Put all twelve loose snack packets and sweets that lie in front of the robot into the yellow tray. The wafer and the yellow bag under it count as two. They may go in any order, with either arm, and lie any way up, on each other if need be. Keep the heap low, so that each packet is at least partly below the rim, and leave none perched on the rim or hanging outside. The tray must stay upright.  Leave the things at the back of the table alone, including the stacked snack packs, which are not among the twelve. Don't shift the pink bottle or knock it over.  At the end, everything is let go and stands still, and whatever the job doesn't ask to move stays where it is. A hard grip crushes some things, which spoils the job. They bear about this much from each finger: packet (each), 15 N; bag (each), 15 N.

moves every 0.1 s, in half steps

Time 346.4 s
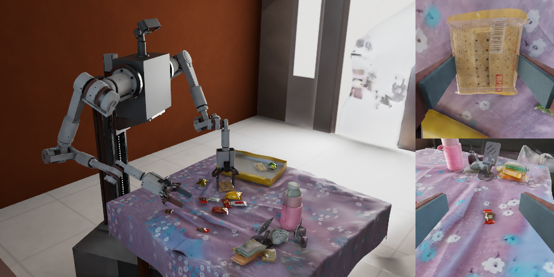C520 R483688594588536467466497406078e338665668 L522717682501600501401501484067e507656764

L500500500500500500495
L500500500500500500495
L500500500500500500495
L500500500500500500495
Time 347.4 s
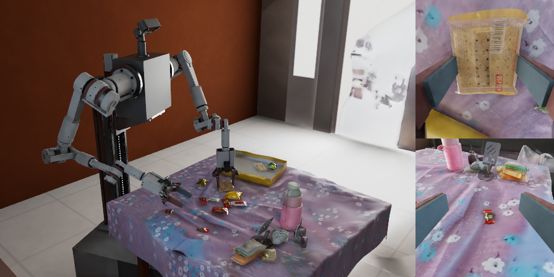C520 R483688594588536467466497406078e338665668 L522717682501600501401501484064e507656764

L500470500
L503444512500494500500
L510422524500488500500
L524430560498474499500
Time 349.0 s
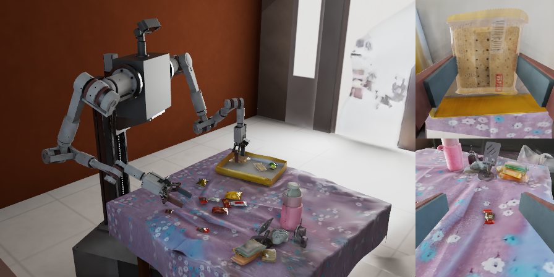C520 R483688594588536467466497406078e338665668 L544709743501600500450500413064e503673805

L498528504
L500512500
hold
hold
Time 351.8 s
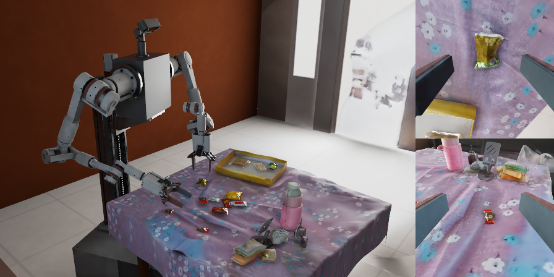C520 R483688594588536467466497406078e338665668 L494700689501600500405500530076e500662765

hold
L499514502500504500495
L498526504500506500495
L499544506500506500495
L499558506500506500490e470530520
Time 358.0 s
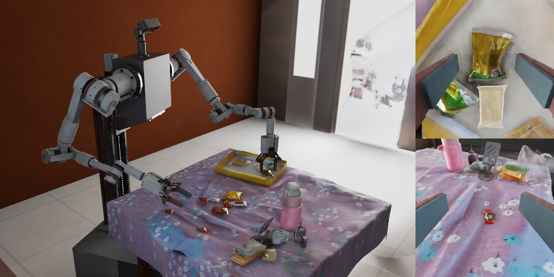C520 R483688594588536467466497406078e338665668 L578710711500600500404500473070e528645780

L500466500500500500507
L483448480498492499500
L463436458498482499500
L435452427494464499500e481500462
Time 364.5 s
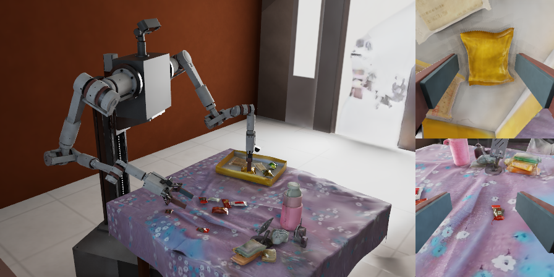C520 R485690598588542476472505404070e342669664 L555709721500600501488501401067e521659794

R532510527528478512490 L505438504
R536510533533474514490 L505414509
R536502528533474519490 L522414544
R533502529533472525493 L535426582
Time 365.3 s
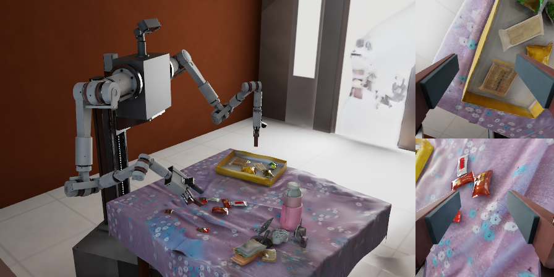C520 R496694613561571535498545411055e381682619 L567687752500600500487500401067e528654812

R533492525511474541500 L543488618
R535492526505474544500 L540490610
R544492530495476542500 L533490590
R549498538489478541500 L527492570
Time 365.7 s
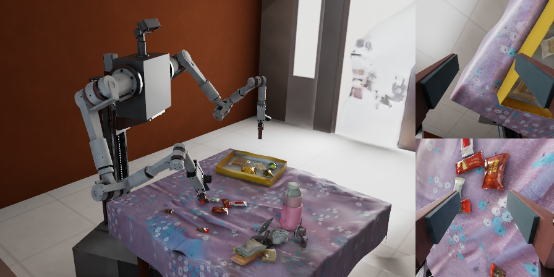C520 R502694619527586544498546411055e413676604 L575685774500600501488501401067e528652828

R560498543481482533500 L518494549
R568502550476486527500 L512496533e494502515
R573504557472488521500 L505498515e495504502
R579506560469490517500
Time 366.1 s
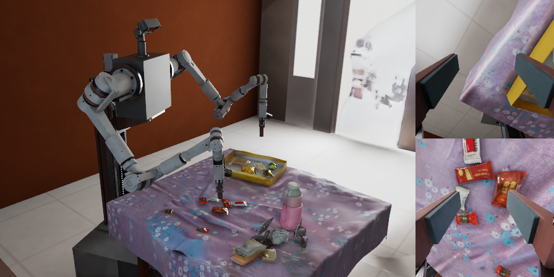C520 R516696630505596528499528404055e440667607 L577684780500600501488501401067e528651832

R582504559467492510500
R581500554468494504500
R565496541472498504500
R551492528478500501500
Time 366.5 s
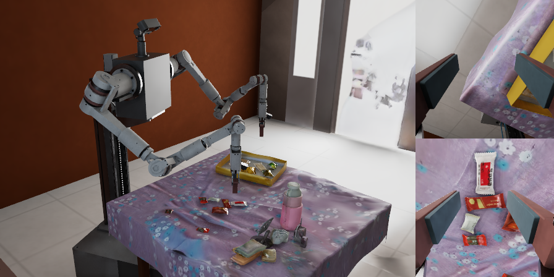C520 R531697639500600506501506400055e457658616 L577684780500600501488501401067e528651832

R534492517485500500500
R520494509489500500500
R509496504
hold
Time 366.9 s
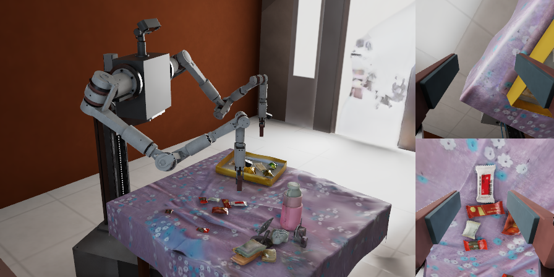C520 R535696641500600500501500400055e461655619 L577684780500600501488501401067e528651832

hold
hold
R501512498500500500495
R501524498500500500495
R501542498500502500495
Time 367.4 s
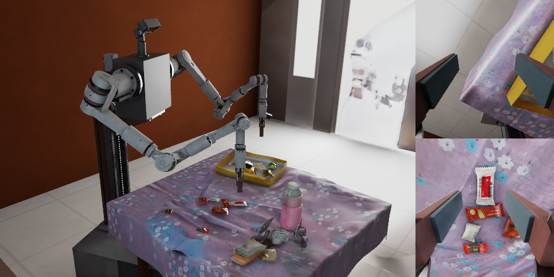C520 R536699641501600500500500400051e460656620 L577684780500600501488501401067e528651832

R501560498500502500495
R498562499502502501495
R496556498502502501495
R498544499499500502495
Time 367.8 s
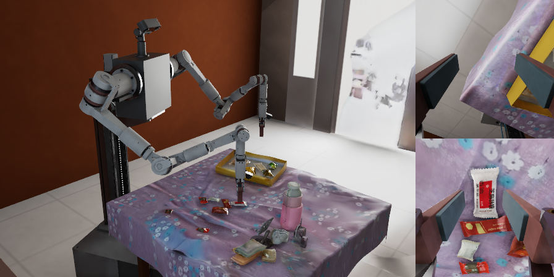C520 R536711640501600500499500400045e456659621 L577684780500600501488501401067e528651832

R498536499499500502495
R498524499500500500495
R498516499500500500495
R500508500500500500495
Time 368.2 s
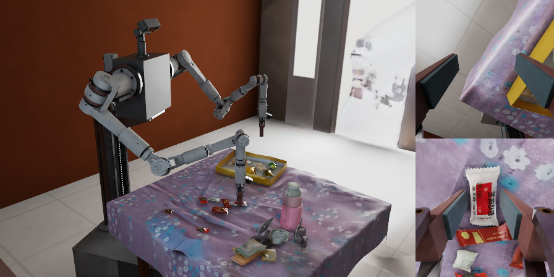C520 R536715640500600500498500400039e455661621 L577684780500600501488501401067e528651832

R499502502500500500495
R500500500500500500495
R500502500500500500495
R500500500500500500495
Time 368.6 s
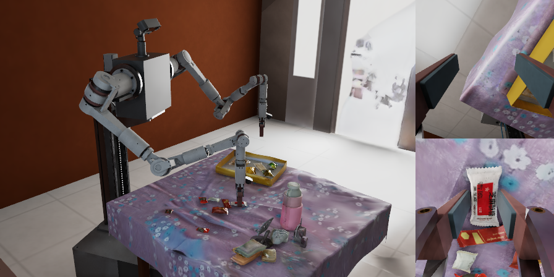C520 R536715640500600500498500400033e455661621 L577684780500600501488501401067e528651832

R500500500500500500495
R500500500500500500495
R500500500500500500495
R500484500500500500507
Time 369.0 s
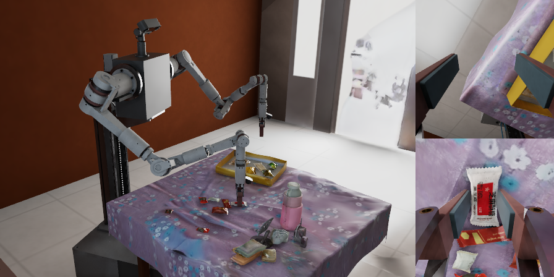C520 R536715640500600500498500400032e455660621 L577684780500600501488501401067e528651832

R500468500
R499442517500498500500
R500422535501496498500
R503432580502492496500
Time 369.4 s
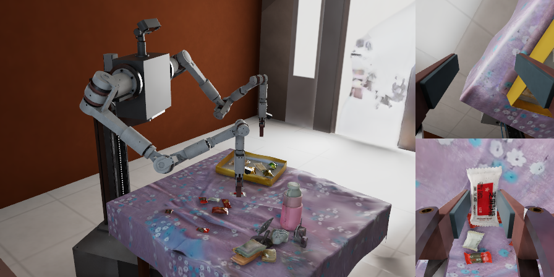C520 R535703645500600500500500400032e458658624 L577684780500600501488501401067e528651832

R501452616503490497500
R498472632504488495500
R496486637504486495500
R494494637506484496500
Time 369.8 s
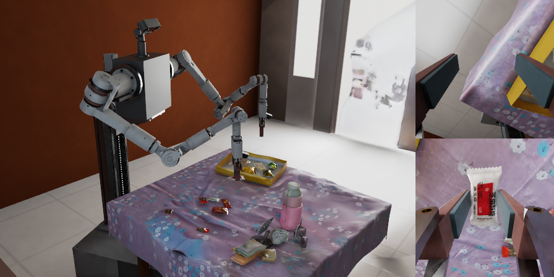C520 R535697673503600503510503401032e462656639 L577684780500600501488501401067e528651832

R493496638506484496500
R493496638504486495500
R493496638504484495500
R492504636503486497500e509478560
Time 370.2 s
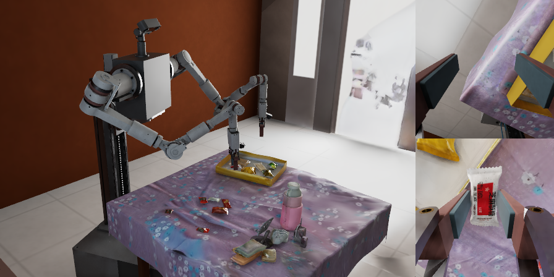C520 R534698702506600507520506402032e462654654 L577684780500600501488501401067e528651832

R494510632503488497500e509476556
R497522605503490497500
R495536589503492499500
R494548556
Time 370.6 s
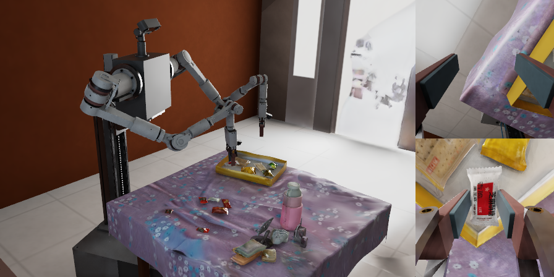C520 R533704724507599511527508404032e464650662 L577684780500600501488501401067e528651832

R500552515498496499500
R499540506
R497528501
R500514500
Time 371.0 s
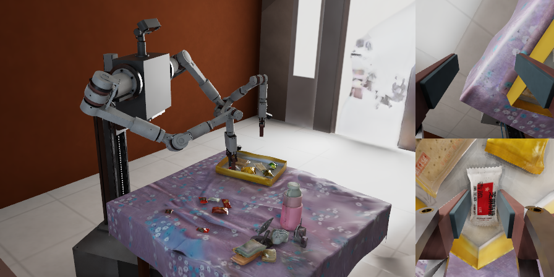C520 R533711725507599510528508404032e463651662 L577684780500600501488501401067e528651832

R500504500
hold
hold
hold
R500498500500500500530
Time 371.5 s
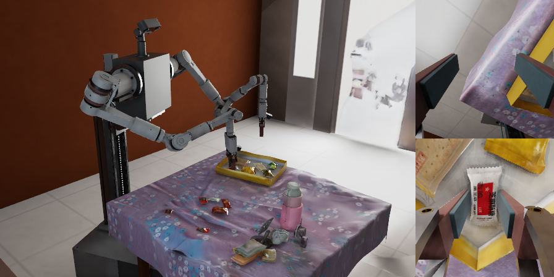C520 R533711725507599510528508404036e463651662 L577684780500600501488501401067e528651832

R500496500500500500530
R498480499501500498522
R497466497500500500506
R493448471500502500500
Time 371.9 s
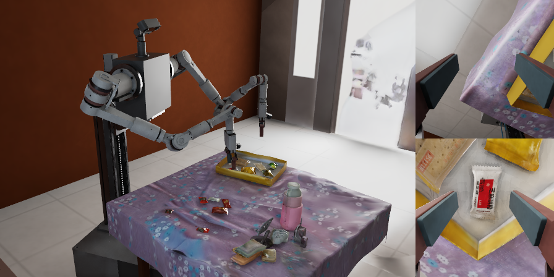C520 R531706724507599510528507404061e464651659 L577684780500600501488501401067e528651832

R489432445500506500500e515498450
R484450404499510502500e506512424
R480470372497514503500
R477486360497518503500
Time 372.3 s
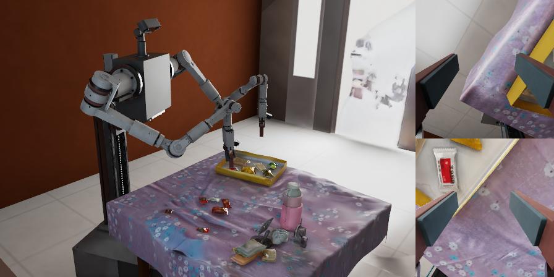C520 R527697703506600507520506402061e464654645 L577684780500600501488501401067e528651832

R476498362497518503500
R474504361496520505500
R476502362496522505500
R476502362497522503500
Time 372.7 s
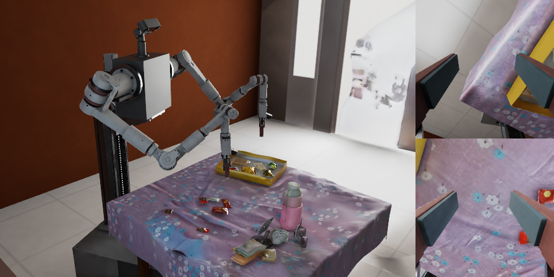C520 R522697674504600504505504400061e458659627 L577684780500600501488501401067e528651832

R475504364497522503500
R475504364496520505500e460518435
R474502361496518505500e460514435
R474504372497516503500
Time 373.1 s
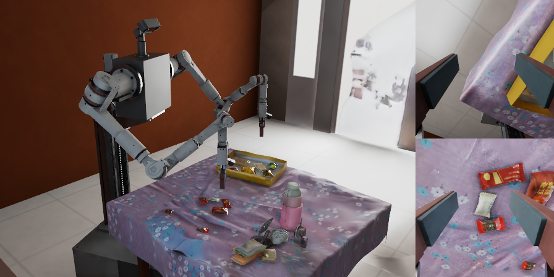C520 R517697645501600501491501400061e450662613 L577684780500600501488501401067e528651832

R477504380497514503500
R480506398499510502500
R486508420
R490512448
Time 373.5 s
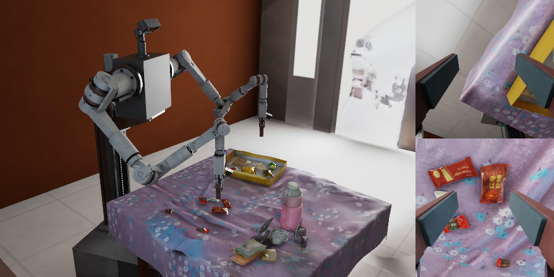C520 R513699625500600500485500401061e443663601 L577684780500600501488501401067e528651832

R494516473
R496510490
R497502497
hold
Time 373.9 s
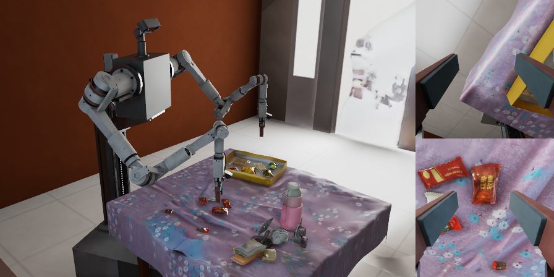C520 R513700623500600500485500401061e441663600 L577684780500600501488501401067e528651832

hold
R500514500499504502495
R501526498500506500495
R498544499500508500495
R496558498500508500495
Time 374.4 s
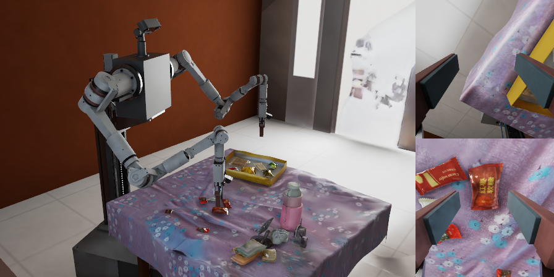C520 R513707623501600501481501402056e439665601 L577684780500600501488501401067e528651832

R496552500499504502495
R496542500499502502495
R500528500500500500495
R498516499500500500495
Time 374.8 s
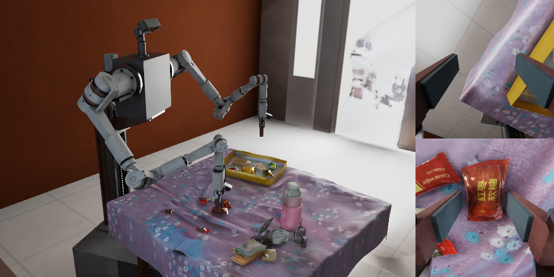C520 R513715623500600500480500402049e436668601 L577684780500600501488501401067e528651832

R498508499500500500495
R497502501500500500495
R500500500500500500495
R500500500500500500495
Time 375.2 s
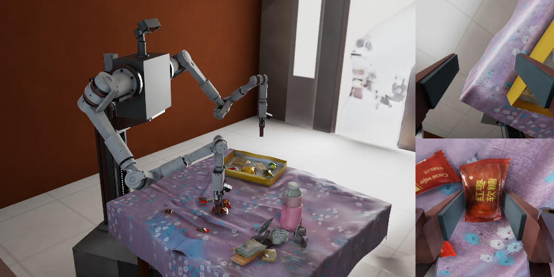C520 R513715623500600500480500402043e435668602 L577684780500600501488501401067e528651832

R500500500500500500495
R500500500500500500495
R500500500500500500495
R500500500500500500495
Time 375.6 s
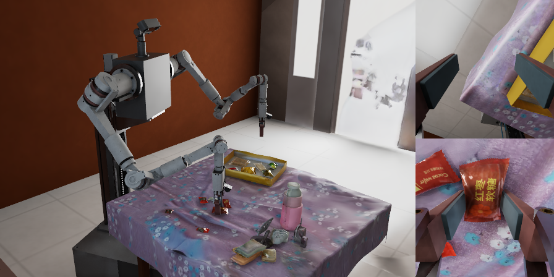C520 R513715623500600500480500402041e435668602 L577684780500600501488501401067e528651832

R500500500500500500495
R500482500500500500507
R500466500
R509438510501494498500
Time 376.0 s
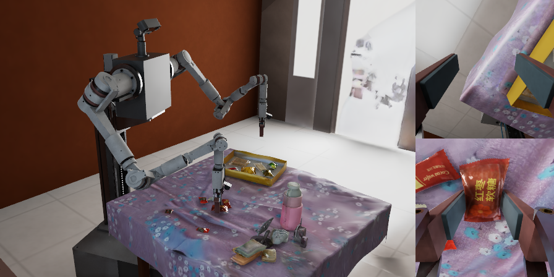C520 R512711623499600500480500402040e437667602 L577684780500600501488501401067e528651832

R515412521502488496500
R539420562502476490500
R558438599504466486500
R563462618506458485500
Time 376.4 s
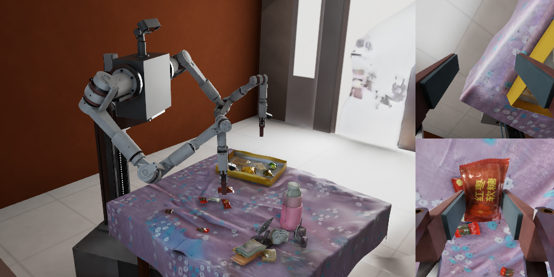C520 R521696638507600503501503400040e448662606 L577684780500600501488501401067e528651832

R566480621507454483500
R563492622505450483500e533494560
R562494620506448481500e529494560
R564494625508448482500
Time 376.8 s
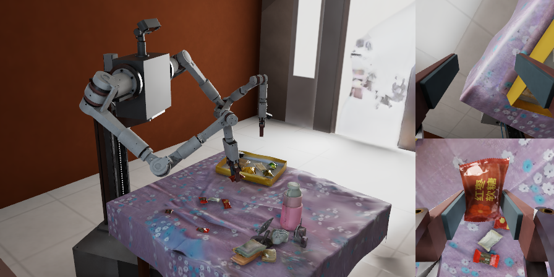C520 R535694664518598513539505408040e455659618 L577684780500600501488501401067e528651832

R565494619506448481500
R572494617506448481500
R573494614505450483500
R581498606504454484500e543464568
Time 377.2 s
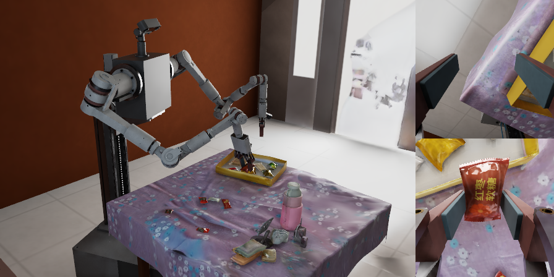C520 R551694688524594525572500430040e463654627 L577684780500600501488501401067e528651832

R589502598505458487500e545456573
R566532574507470490500
R547562548503478493500
R520570524502484496500
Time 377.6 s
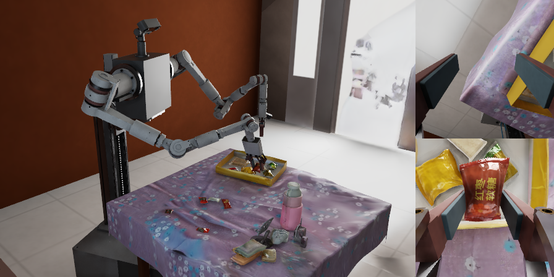C520 R564702702524591533585496448040e468649638 L577684780500600501488501401067e528651832

R502566510501490498500
R499546502
R498532499
R500514500
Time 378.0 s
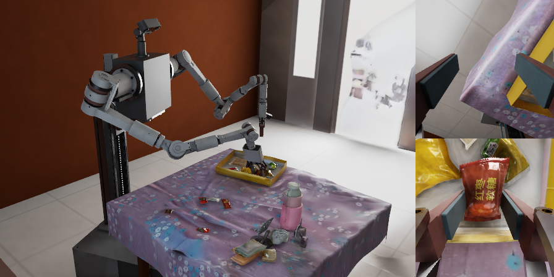C520 R565711702524591534587496451040e467651639 L577684780500600501488501401067e528651832

hold
hold
hold
R500498500500500500514
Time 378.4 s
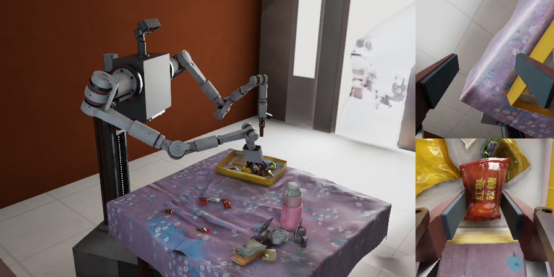C520 R565711702524591534587496451042e467651639 L577684780500600501488501401067e528651832

R500496500500500500513
R496484494500500500510
R492472488
R478452471499510502500
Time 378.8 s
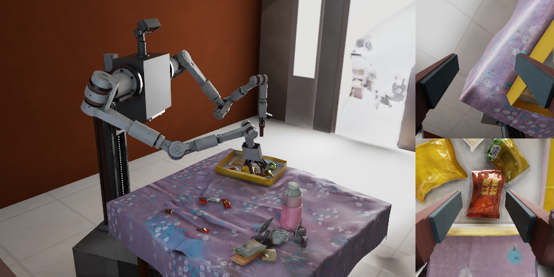C520 R563706701524591534586496450052e466652637 L577684780500600501488501401067e528651832

R462440456498520506500
R438452432497542512500
R420468418497560518500
R416484417495564522500
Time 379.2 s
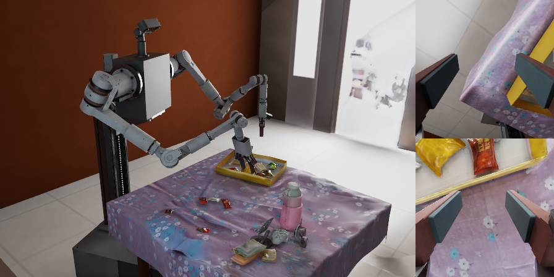C520 R548697686523595523563503422052e460657630 L577684780500600501488501401067e528651832

R423492426495566522500
R425498431493566521500e470528509
R425500436493566521500e472526514
R421502434495568522500
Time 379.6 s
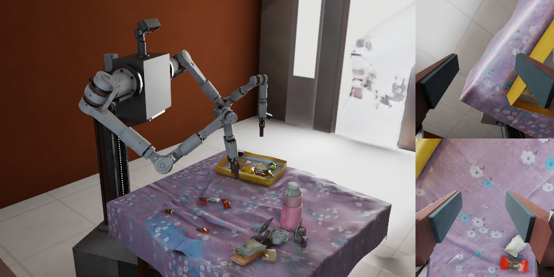C520 R531697670514599507514505401052e454663630 L577684780500600501488501401067e528651832

R419500431495568522500
R421502430497558518500
R419506429497552516500
R433508439497536512500
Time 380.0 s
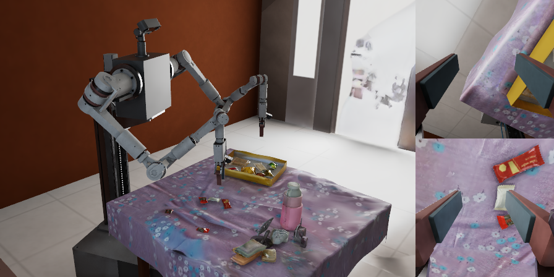C520 R514697656502600501472501404052e448668629 L577684780500600501488501401067e528651832

R447508451499520508500
R468514469498510504500
R484518482
R492510492
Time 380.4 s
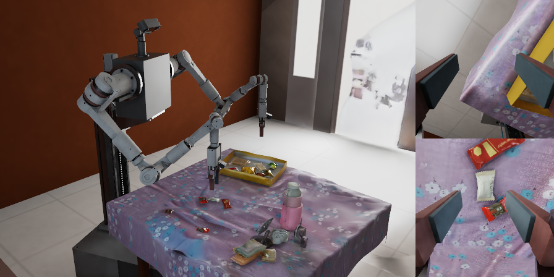C520 R508700650500600500465500406052e443671626 L577684780500600501488501401067e528651832

hold
hold
hold
R502514501500500500495
R503526499500500500495
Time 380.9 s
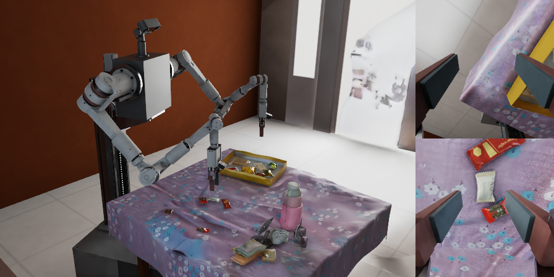C520 R508701650500600500465500406050e442671626 L577684780500600501488501401067e528651832

R502544496500502500495
R502560494500502500495
R497556497499500502495
R496544498500500500495
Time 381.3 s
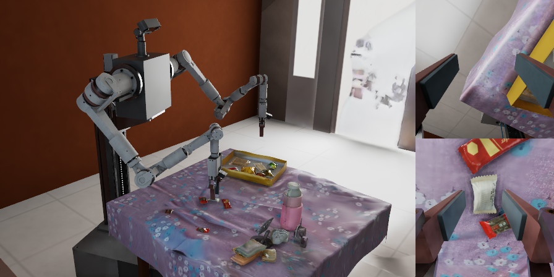C520 R509712649501600500464500407044e437674626 L577684780500600501488501401067e528651832

R497530501502500501495
R497518501501500503495
R500508500500500500495
R500502500500500500495
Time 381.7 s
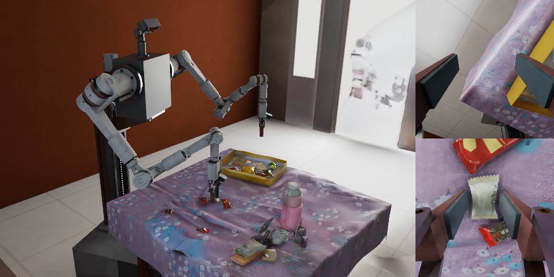C520 R509715649500600500464500407038e435675626 L577684780500600501488501401067e528651832

R500500500500500500495
R500500500500500500495
R500500500500500500495
R500500500500500500495
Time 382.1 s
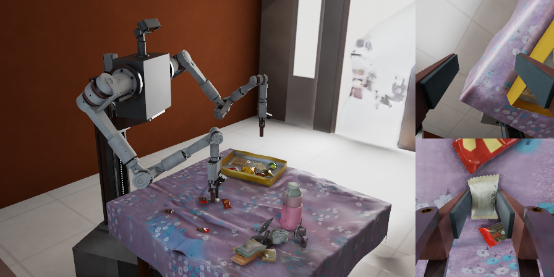C520 R508716649500600501464500407031e435675626 L577684780500600501488501401067e528651832

R500500500500500500495
R500500500500500500495
R500500500500500500495
R500500500500500500495
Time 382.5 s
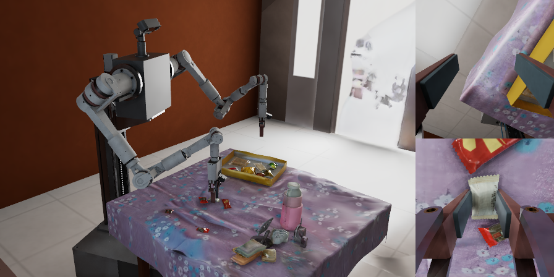C520 R508716649500600500464500407028e435675626 L577684780500600501488501401067e528651832

R500500500500500500495
R500500500500500500507
hold
hold
